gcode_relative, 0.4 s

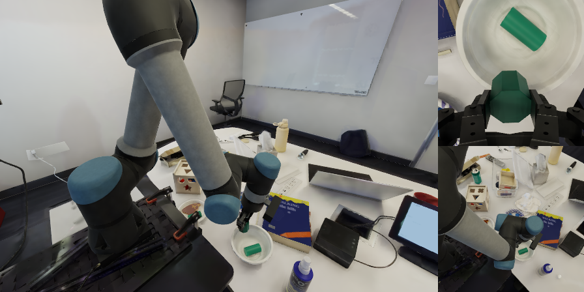R 345 -219 123, -3 20 -98, -99 -17 0, 36. Camera -24 -466 663, 63 63 -45, 70 -71 -2

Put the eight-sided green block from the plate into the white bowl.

G91 G1 X0.0 Y0.8 Z-0.7 A0.1 B0.1 C0.5 S0.1
